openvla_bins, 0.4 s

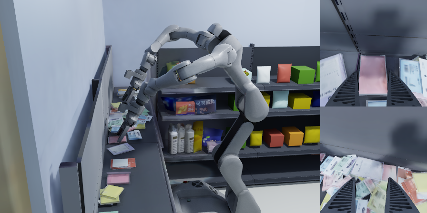R -240 -37 2129, -50 85 14, -31 -33 89, 86. L -244 181 1856, -52 83 20, -18 -34 93, 84. Camera 827, 0 -94 -34

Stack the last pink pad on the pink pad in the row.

128 128 128 128 128 128 186 128 128 128 128 128 128 148
